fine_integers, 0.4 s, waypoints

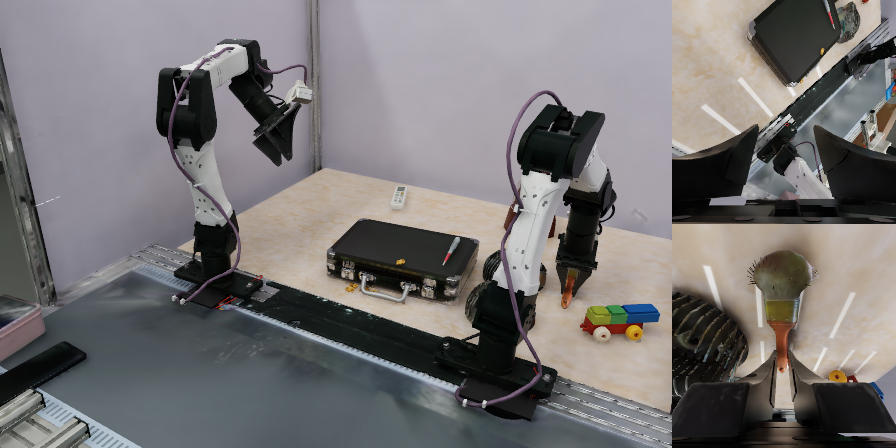R 341 -373 20, 24 2 -97, 6 -100 0, 18. L 196 250 257, 22 -63 -75, -54 -72 44, 84. Camera -836 -459 670, 79 44 -42, 49 -87 0
34105,-37318,1955,-31048,-974,-3828,1800,19585,24992,25692,24081,-6243,5270,8431

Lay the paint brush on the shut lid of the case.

33886,-35963,13619,-30964,-1523,-3761,0,19571,24980,25688,24074,-6246,5280,8418
